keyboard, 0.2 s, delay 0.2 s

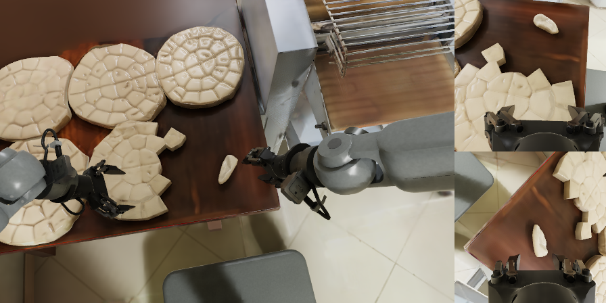R 59 839 288, -42 87 26, -70 -49 52, 56. L -237 880 250, 50 85 19, 35 0 -93, 89. Camera 947, 0 93 37, 100 0 0

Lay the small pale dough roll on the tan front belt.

R> a4 f7 w6 i1 q2 l1 x2
